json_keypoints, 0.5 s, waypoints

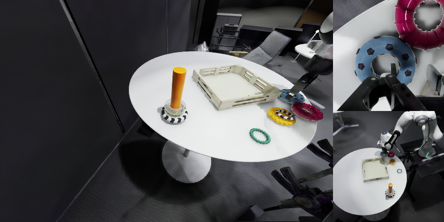R 475 -181 36, 0 1 -100, -15 99 1, 50. Camera 344 496 350, 62 -30 -72, -42 -91 1
{"arm": {"points": [475.1, -181.6, 156.0, 480.0, -215.4, 35.8, 469.7, -146.2, 36.3]}}

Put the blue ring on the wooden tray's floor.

{"arm": {"points": [476.7, -184.5, 141.0, 481.9, -218.7, 20.9, 470.1, -149.7, 21.1]}}
